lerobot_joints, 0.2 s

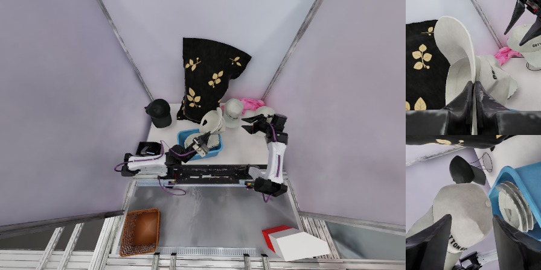R joints -17 58 71 -48 -45 69, 267 -232 343, 75 52 -42, -39 -16 -90, 50. L joints -83 55 49 25 -29 43, 146 -1 415, 59 -76 29, -56 -63 -53, 3. Camera -166 17 955, 49 3 -87, 1 -100 -3
{"right_j1.pos": -16.7, "right_j2.pos": 58.1, "right_j3.pos": 70.7, "right_j4.pos": -48.3, "right_j5.pos": -44.9, "right_j6.pos": 69.0, "right_grip.pos": 60, "left_j1.pos": -82.6, "left_j2.pos": 55.4, "left_j3.pos": 49.3, "left_j4.pos": 24.9, "left_j5.pos": -28.7, "left_j6.pos": 43.4, "left_grip.pos": 4}

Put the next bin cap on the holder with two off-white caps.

{"right_j1.pos": -20.3, "right_j2.pos": 49.2, "right_j3.pos": 62.7, "right_j4.pos": -40.9, "right_j5.pos": -56.4, "right_j6.pos": 84.2, "right_grip.pos": 60, "left_j1.pos": -74.9, "left_j2.pos": 54.2, "left_j3.pos": 39.9, "left_j4.pos": 47.9, "left_j5.pos": -9.6, "left_j6.pos": 37.9, "left_grip.pos": 0}
